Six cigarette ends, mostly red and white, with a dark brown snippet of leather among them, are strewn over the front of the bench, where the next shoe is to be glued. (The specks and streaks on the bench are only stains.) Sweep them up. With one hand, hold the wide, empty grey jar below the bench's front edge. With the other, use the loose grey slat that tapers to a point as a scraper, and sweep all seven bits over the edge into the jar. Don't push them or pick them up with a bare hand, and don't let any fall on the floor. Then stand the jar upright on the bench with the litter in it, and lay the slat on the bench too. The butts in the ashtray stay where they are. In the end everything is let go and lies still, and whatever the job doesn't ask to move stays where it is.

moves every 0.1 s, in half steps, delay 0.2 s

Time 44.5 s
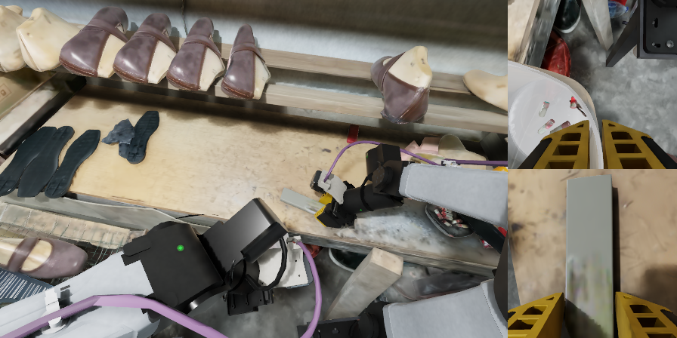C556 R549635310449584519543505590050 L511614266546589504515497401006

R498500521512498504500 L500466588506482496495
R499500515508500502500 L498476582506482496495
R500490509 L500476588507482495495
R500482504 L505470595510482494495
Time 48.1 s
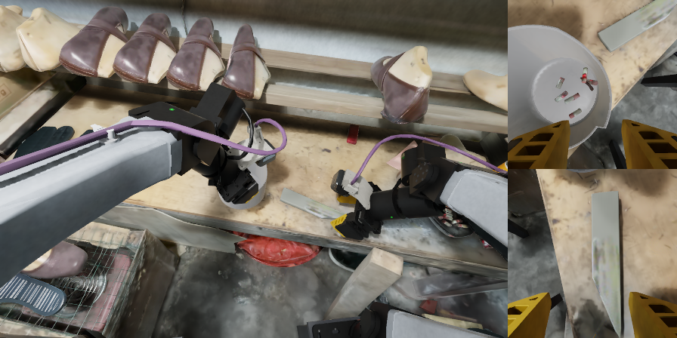C556 R554621303447581524542501591061 L499607311539590521555496417038

L489444483506506496500
L489444483506506496500
L492448485505506496500
L497452487505506494500
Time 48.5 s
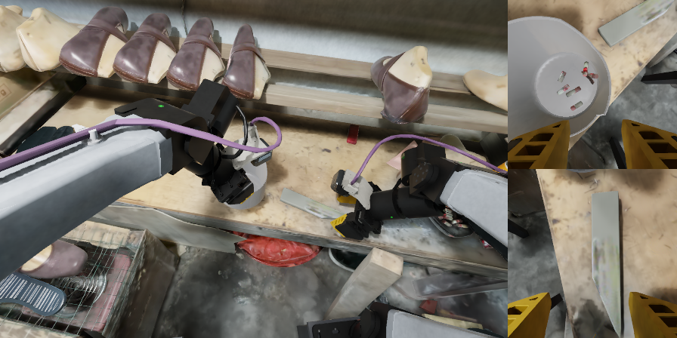C556 R554621303447581524542501591061 L497605310538590521555496417038

L501452489507506495500
L503454490507506495500
L505454491507506495500
L505454491507506495500
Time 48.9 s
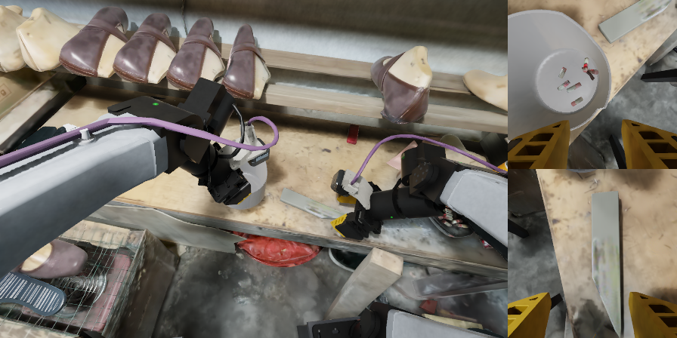C556 R554621303447581524542501591061 L496604310538590521556496417038

L504460493507506495500
L504474493505504496500
L503492495
L501504498
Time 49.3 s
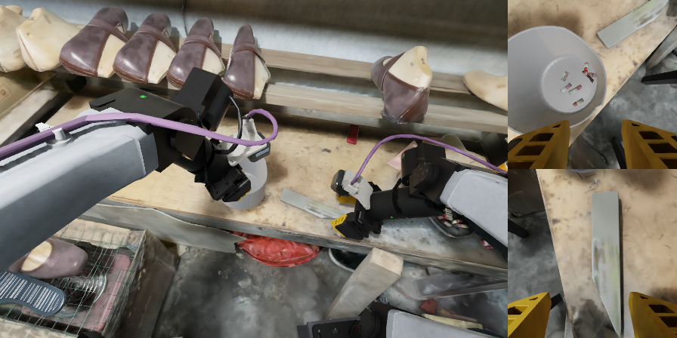C556 R554621303447581524542501591061 L496599309540588523554498416038

L502504501
L502504501
L501504503
L501504503
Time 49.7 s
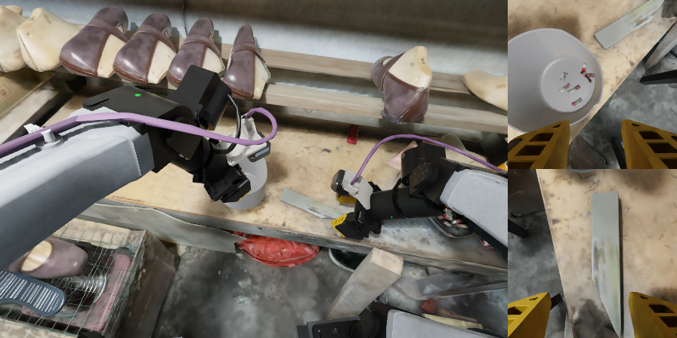C556 R554621303447581524542501591061 L496598308541588523553497415038

L501504503
L501504503
L501504503
L501504503
L501504503
L501504503
L501504503
L501504503
L501504503
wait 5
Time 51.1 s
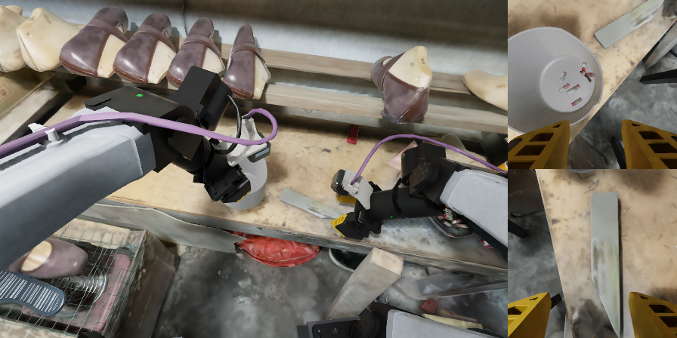C556 R554621303447581524542501591061 L496598308541589522553497415038

hold
hold
hold
hold
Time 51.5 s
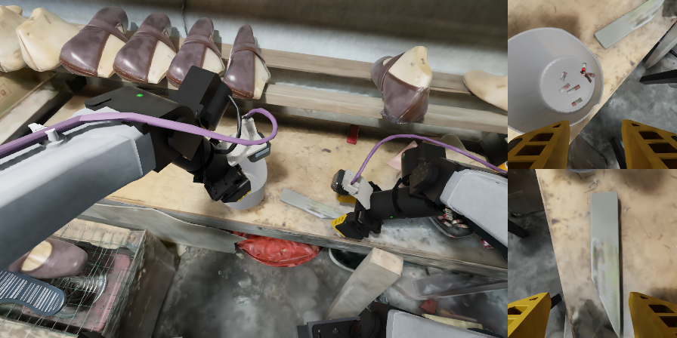C556 R554621303447581524542501591061 L496598308541588523553497415038

hold
hold
hold
hold
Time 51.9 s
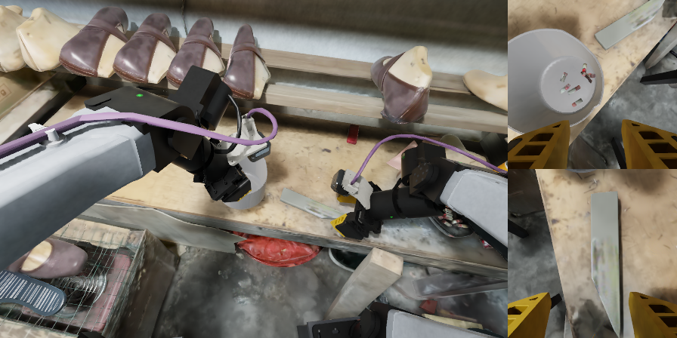C556 R554621303447581524542501591061 L496598308541588523553497415038

hold
hold
hold
hold
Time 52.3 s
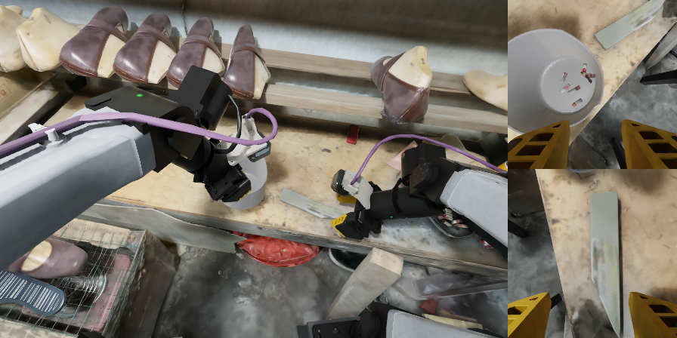C556 R554621303447581524542501591061 L496598309541588523553497415038

done
